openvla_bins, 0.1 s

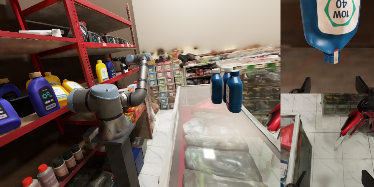R 720 -365 559, 31 69 66, 93 -8 -36, 88. L -288 -371 1365, -91 -21 35, -40 30 -87, 75. Camera 178, -16 -95 -27

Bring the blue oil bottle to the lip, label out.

128 128 128 128 128 128 255 127 128 129 128 128 128 219
